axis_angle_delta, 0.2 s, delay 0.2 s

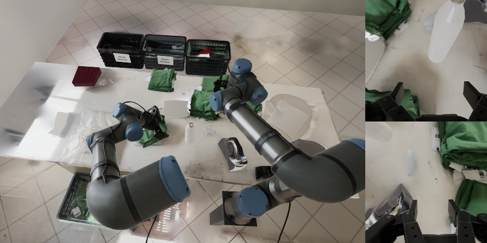R 466 -191 1015, -1 0 -100, 95 -31 -1, 49. L 368 136 928, 14 -63 -76, -95 -31 9, 88. Camera -139 32 1865, 52 1 -86, 5 -100 1

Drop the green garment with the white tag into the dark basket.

right position: 0.6 -1.2 1.8; rotation: 0.49 -0.87 0.04 0.3; gripper: 5.0
left position: 0.0 5.1 0.3; rotation: 0.91 0.30 0.30 31.4
